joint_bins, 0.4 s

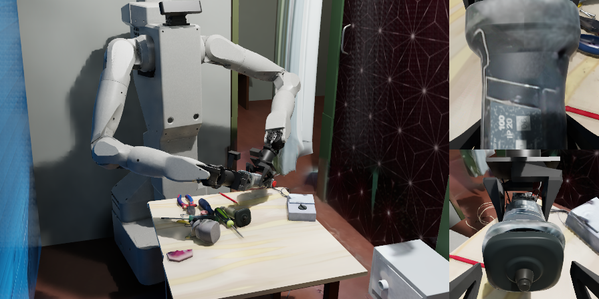R joints -30 -23 48 81 -13 -3 77, 486 83 144, -38 83 -40, 91 42 -1, 82. L joints 13 66 -50 -112 38 16 23, 443 171 102, 32 -70 -64, -91 -42 0, 64. Camera 1925 -765 881, -83 45 -34, 48 88 0

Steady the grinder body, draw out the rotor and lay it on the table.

128 128 128 129 128 127 128 206 128 128 128 128 128 128 127 64
